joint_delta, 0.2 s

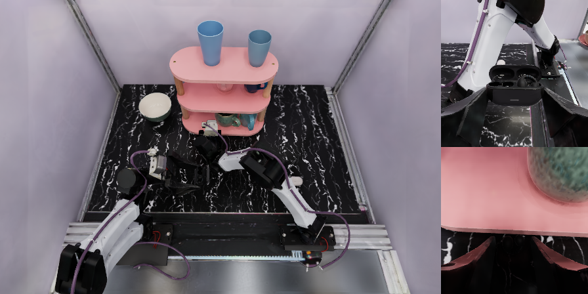R joints 52 138 83 27 48 20, 439 70 19, 95 1 -30, 1 -100 2, 45. L joints -16 43 13 58 70 -26, 136 98 262, 4 -99 15, -100 -4 0, 68. Camera -167 14 973, 50 1 -87, 1 -100 -1

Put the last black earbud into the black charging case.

R499502501502498499473 L500500500500500500460
